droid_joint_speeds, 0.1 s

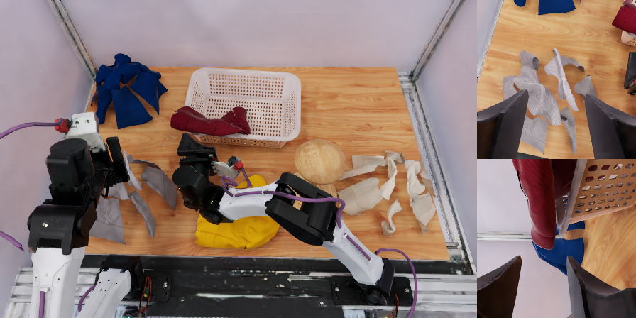R joints 67 134 87 38 67 93, 363 174 132, 100 -1 -7, -8 -11 -99, 48. L joints -2 38 60 -50 -12 -5, 216 327 281, 87 16 -46, 18 -98 -1, 60. Camera -170 13 951, 51 3 -86, 2 -100 -2

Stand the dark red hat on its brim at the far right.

[-0.01, 0.00, -0.09, 0.26, 0.02, -0.16, 0.45, 0.00, 0.00, 0.00, 0.00, 0.00, 0.00, 0.31]
